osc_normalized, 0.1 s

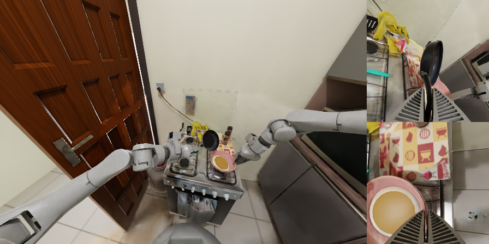R 484 -310 86, 21 24 -95, -20 -94 -28, 4. L 487 -69 209, 55 -69 -47, -37 -70 61, 14. Base. Camera 51 25 665, 85 -1 -53, 0 -100 0

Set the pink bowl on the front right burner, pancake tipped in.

[0.000, 0.000, 0.000, 0.000, 0.000, 0.000, 1.00, 0.027, 0.041, -0.028, -0.037, 0.063, 0.025, 1.00, 0.000, 0.000, 0.000]
